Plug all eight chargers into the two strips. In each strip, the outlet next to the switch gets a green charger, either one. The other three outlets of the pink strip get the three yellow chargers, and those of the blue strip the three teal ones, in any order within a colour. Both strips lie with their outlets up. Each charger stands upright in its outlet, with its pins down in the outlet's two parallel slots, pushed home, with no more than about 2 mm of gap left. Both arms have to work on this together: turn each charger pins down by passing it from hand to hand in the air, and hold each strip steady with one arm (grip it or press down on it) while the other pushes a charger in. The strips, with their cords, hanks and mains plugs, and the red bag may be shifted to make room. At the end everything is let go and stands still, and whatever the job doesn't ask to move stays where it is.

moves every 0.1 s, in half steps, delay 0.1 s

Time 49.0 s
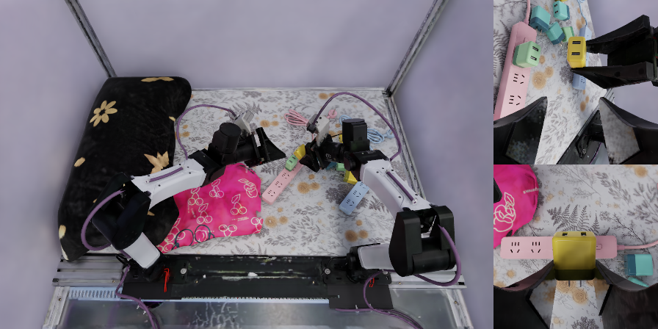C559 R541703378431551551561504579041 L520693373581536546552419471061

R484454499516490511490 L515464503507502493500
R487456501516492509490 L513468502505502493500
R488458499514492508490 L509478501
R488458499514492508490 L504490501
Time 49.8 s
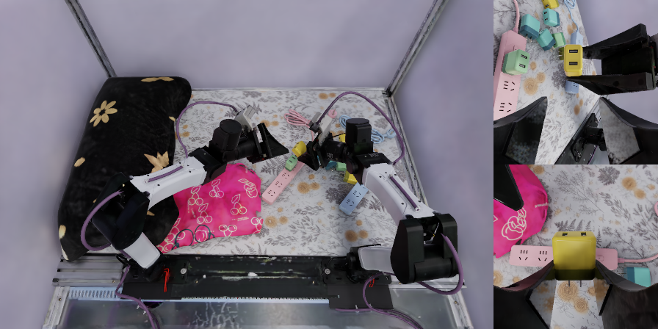C559 R539698378426544551558502582041 L522688374583532546549418469061

R499496504 L500504497
R501498506 L500504497
R501498506 L498504499
R501498506
R501498506
R502498504
R502498504 L500504500
R502498504
R500498503
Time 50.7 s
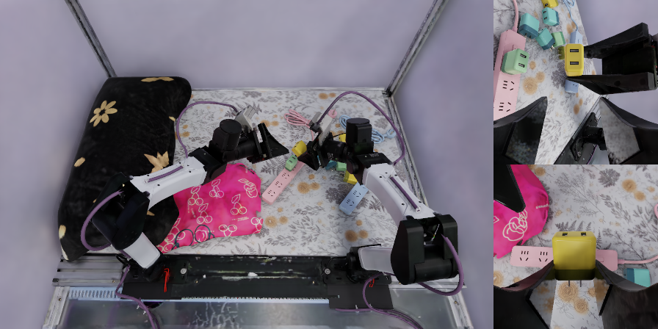C559 R539697378426543551558501582041 L522688374583532546548418469061

hold
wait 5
L503502502
L509502504
L525504513502500501500
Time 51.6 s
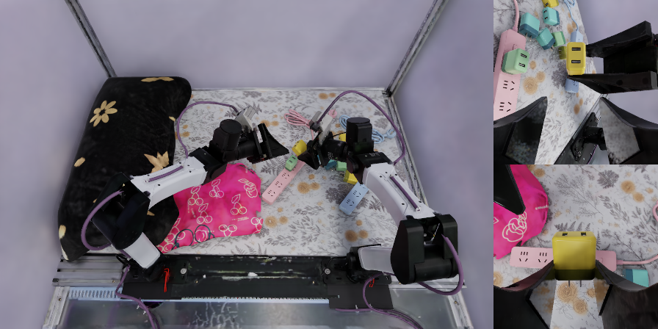C559 R539697378426543551558501582041 L522689374583532545549418469061

L539502520
L555498533506498499500
L559496541508496499500
L559494544508496496500
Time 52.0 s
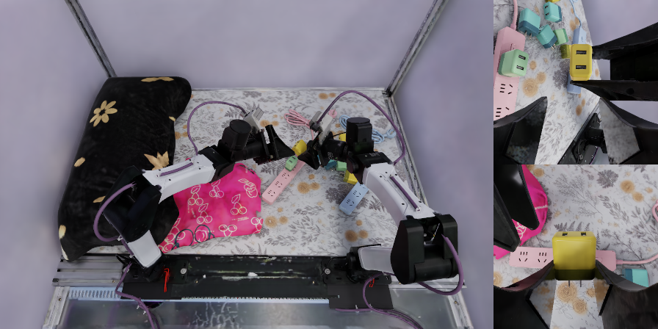C559 R539697378426543552558501582041 L531693376583535543550419469061

L554496545508494496500
L543490540508494496481
L534488531507496497481
L523482519505496496486
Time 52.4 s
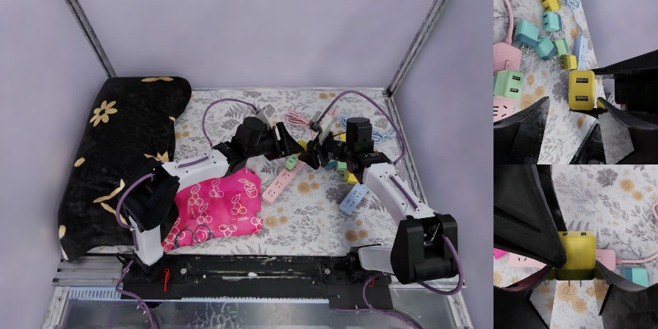C559 R539698378427544552558501581041 L537696381583534544550419469043

L513480516505496496500
L505482513505496496500
L504482512505496496500
L504482512505496496500
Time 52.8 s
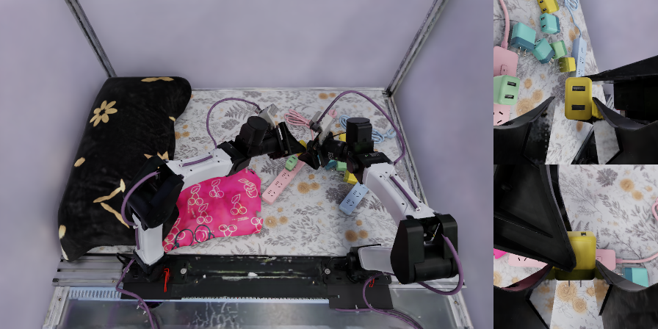C559 R539698378427544552558501581041 L538696381583534544550419468043

L504480512505496496500
L505482511
L501486508
L501494506501498498460
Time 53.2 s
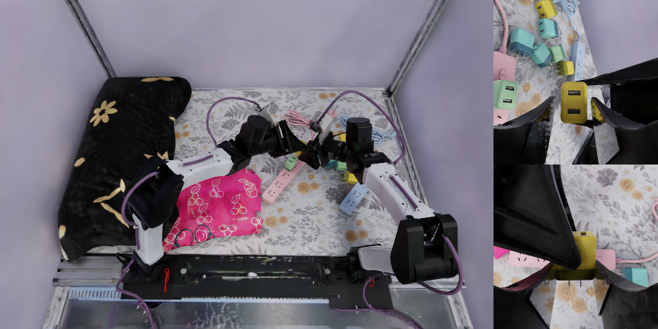C559 R539698378427544552558501581041 L539693383583532546549419467043

L499500502500500500460
L500502500499500502471
L501500498500502500474
L501500498500502500474
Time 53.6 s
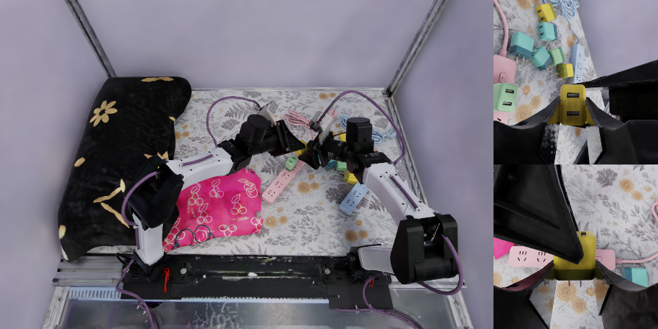C559 R540698379427544552558501581041 L539693383582532547550419467027

L501500498500502500474
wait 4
R500500500500500500520
R500500500500500500520
R500500500500500500519
hold
hold
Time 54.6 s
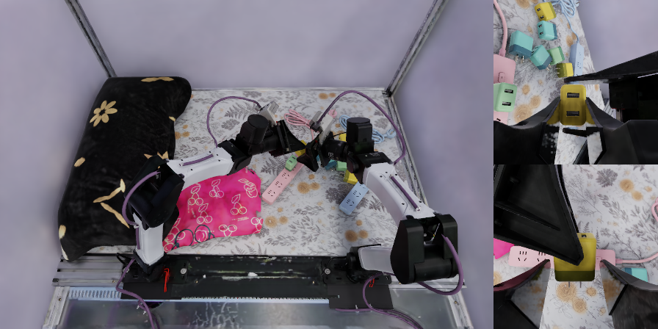C559 R539697379426544552558501581059 L539694383583532546549419467027

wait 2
R512494494
R523488484
R542476468
R558464455
R553476466496500492500 L492506497508498510490
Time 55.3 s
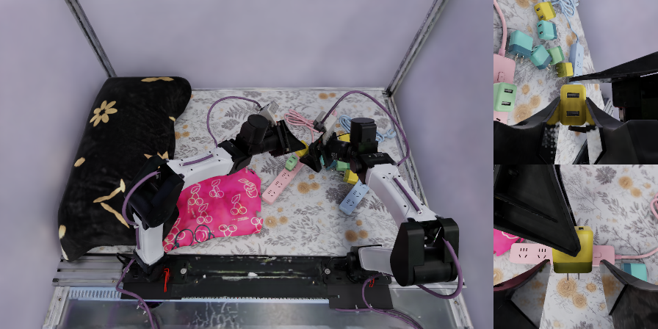C559 R544695376427543553560502580059 L539694383583532546549419467027

R537496482488502486500 L489512495516496519490
R508546523469508471500 L479526488531496539490
R495590555454518458500 L471538479546496557490
R488626587441528442460 L459546471558496575490
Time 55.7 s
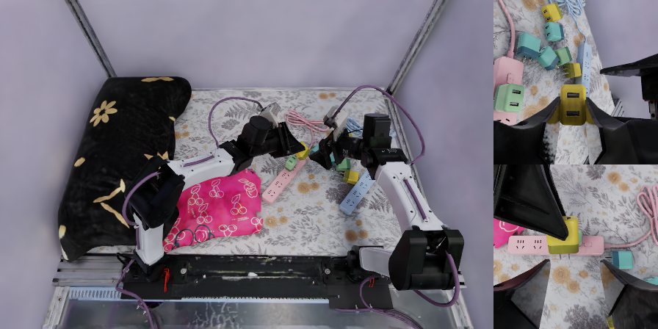C559 R547694380432552552561502579059 L539698382579537549558430459027

R491642596438536432460 L447546471566498583490
R505638591447538433460 L447542471565502585490
R516632572455536439478 L447540471564506584490
R528608534466530454483 L441550493552500573490
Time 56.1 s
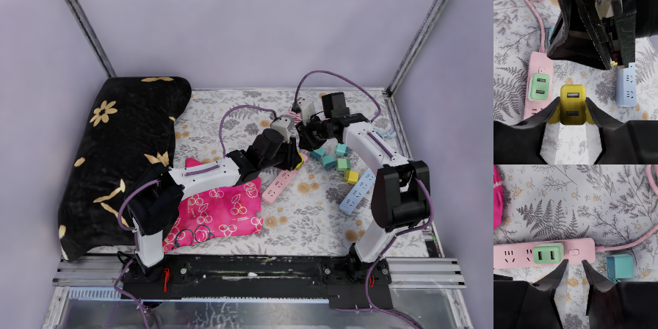C559 R541717398458582539572504570002 L536704376565546560575474439027

R529584511477522467500 L437560510540496562490
R523550494486514478500 L443560521523494543490
R516528491493508485500 L456560525514492529490
R510516492495504489500 L468560521506494519490
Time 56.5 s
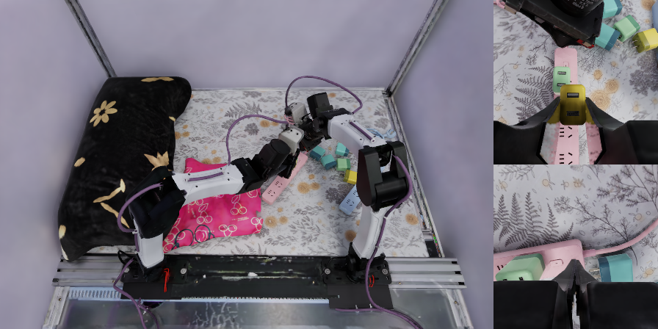C559 R544724399467587536576502565000 L532707377557548566577495437027

R507512490497504490500 L473562518502494514490
R506512492496502492500 L476552513502494511490
R504512491496502492500 L478536511501494508490
R504512491496502492500 L478528511501494506490
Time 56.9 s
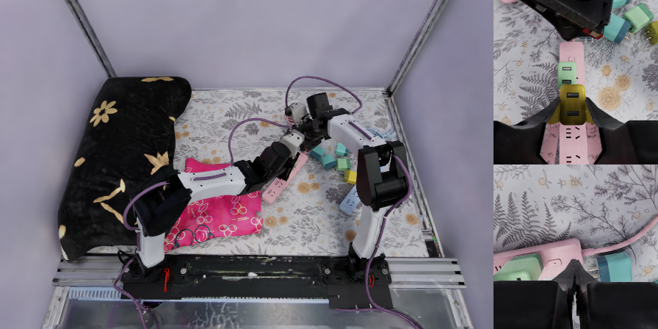C559 R544724399468588536577502564000 L532711378556550566577498436027

R504512491496502492500 L478530511500494507490
R504512491496502495500 L477530508500494507490
R506510492 L477532508500494507490
R506508492 L478530507498494506490
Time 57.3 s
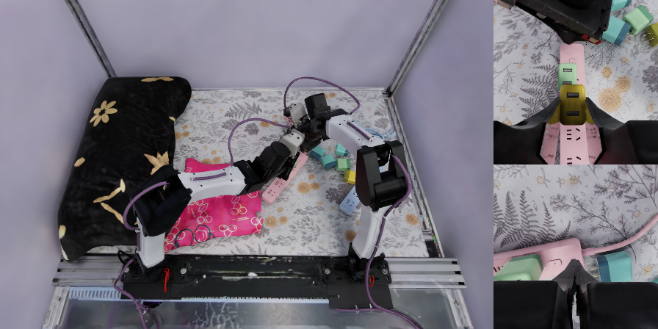C559 R544725399471588536577500564000 L532711379557548567577499436027

R503506492 L479530505497494508490
R503506492 L483526503497496508490
R502506494 L494512498
R502506494 L502494494
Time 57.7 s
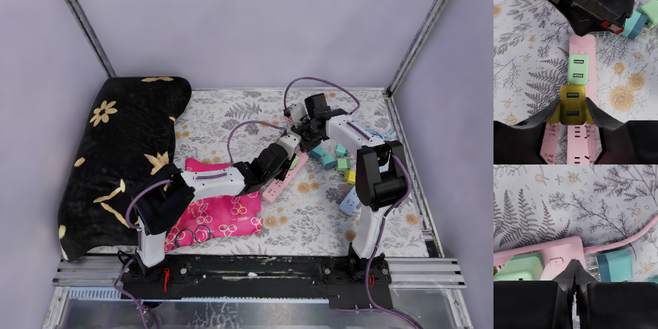C559 R544725399471589536577500563000 L528717380552551568579501439027

R502504494 L505488493
R501504496 L505488493
L505488496
L504488498
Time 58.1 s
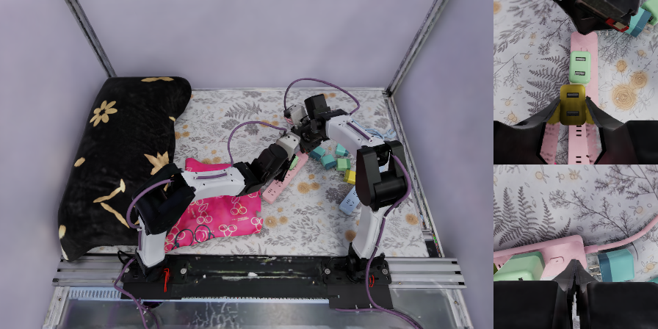C559 R545725398471589535577500563000 L528717380552552568579501439027

L504486498
L506486499
L504486501
L504486501
L504486501
L504486501
L504486501
L504486501
L504486501
L504490501
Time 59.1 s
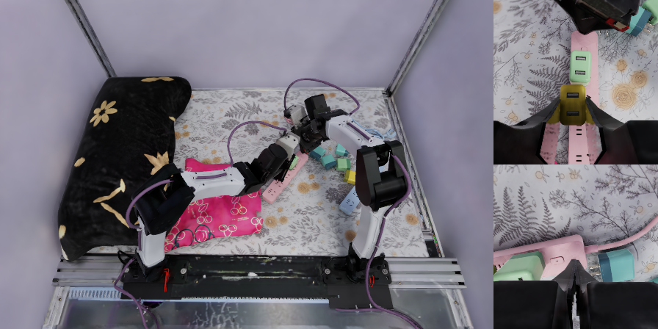C559 R545725398471589535577500563000 L528716380552551568579501439027

L504494501
L503498500
hold
R500504500 L504500498
R502508501 L506500499
R504518501 L509504494
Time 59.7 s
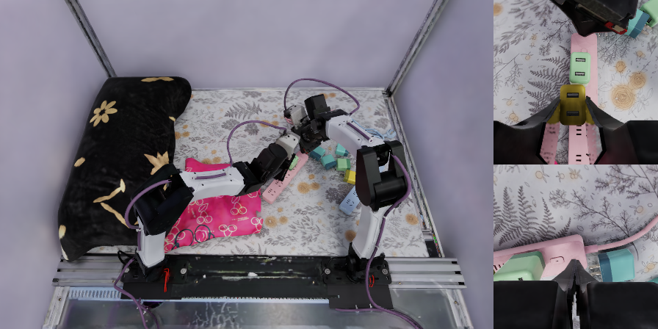C559 R545726398471589535577500563000 L528716380552551568579501439027

R505526503 L511508491500502497490
R505534503500498500500 L514512488
R504538505500498500500 L514514488500504497490
R505534503498498499500 L510514492
